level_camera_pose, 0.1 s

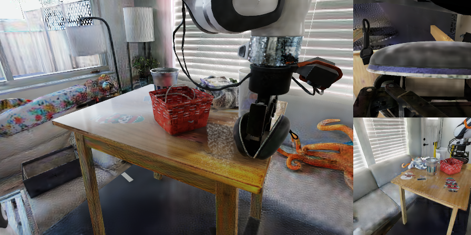R 180 232 406, 0 100 0, -55 0 -84, 88. Camera 248, -1 39 92, 100 2 0
R545558351500600500445500416088

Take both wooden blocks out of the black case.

hold
